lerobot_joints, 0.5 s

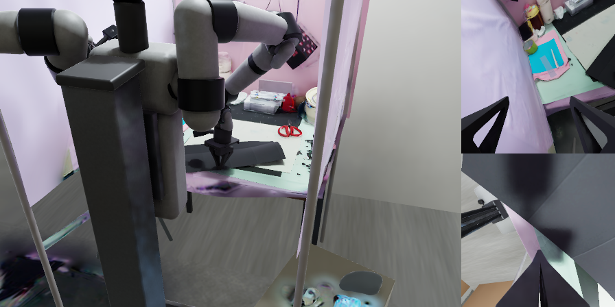R joints -77 26 -108 -95 75 45 -5, 288 -79 25, -14 6 -99, 92 -36 -15, 0. L joints -127 108 -125 -141 64 35 11, 276 266 315, 78 2 -63, -30 -87 -40, 89. Camera -730 -434 720, 82 26 -52, 30 -95 0
{"right_j1.pos": -76.5, "right_j2.pos": 26.3, "right_j3.pos": -108.4, "right_j4.pos": -95.0, "right_j5.pos": 75.4, "right_j6.pos": 44.6, "right_j7.pos": -5.3, "right_grip.pos": 0, "left_j1.pos": -127.2, "left_j2.pos": 108.4, "left_j3.pos": -125.3, "left_j4.pos": -141.0, "left_j5.pos": 64.0, "left_j6.pos": 35.2, "left_j7.pos": 11.3, "left_grip.pos": 99}

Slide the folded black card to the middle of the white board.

{"right_j1.pos": -74.7, "right_j2.pos": 25.4, "right_j3.pos": -108.5, "right_j4.pos": -93.5, "right_j5.pos": 74.7, "right_j6.pos": 43.9, "right_j7.pos": -4.9, "right_grip.pos": 0, "left_j1.pos": -127.2, "left_j2.pos": 108.4, "left_j3.pos": -125.3, "left_j4.pos": -141.0, "left_j5.pos": 64.0, "left_j6.pos": 35.2, "left_j7.pos": 11.3, "left_grip.pos": 99}
